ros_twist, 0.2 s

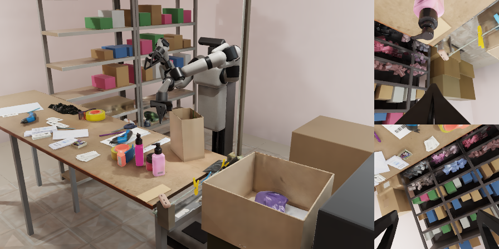R 278 -239 420, 78 2 -63, 27 89 38, 90. L 581 169 259, 47 38 -80, -66 75 -3, 0. Camera 1629 1280 800, -70 -63 -34, -67 74 0

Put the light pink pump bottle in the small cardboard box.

right_twist: {linear: {x: 0.000, y: 0.000, z: 0.000}, angular: {x: 0.00, y: 0.00, z: 0.00}}
right_gripper: {position: 0.090}
left_twist: {linear: {x: 0.011, y: -0.004, z: -0.105}, angular: {x: 0.16, y: -0.15, z: 0.10}}
left_gripper: {position: 0.041}
